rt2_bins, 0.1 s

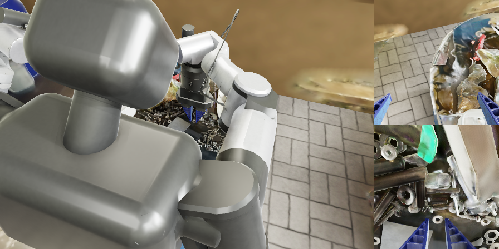R 439 -19 13, -1 0 -100, 0 -100 0, 21. L 438 317 201, 78 -22 -58, -25 -97 3, 103. Camera -172 -220 773, 59 22 -78, 35 -94 0

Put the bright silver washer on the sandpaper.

0 128 128 128 128 128 128 255 128 128 128 128 128 128 0
